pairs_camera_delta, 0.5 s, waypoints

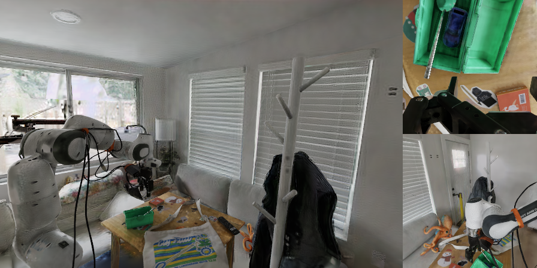R -321 341 1130, -7 99 16, -65 -16 74, 88. Camera 629, 4 -99 -14

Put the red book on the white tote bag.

position x=+36 y=+57 z=+142 rotation rx=-0.2 ry=-15.3 rz=-4.2 grip=+1
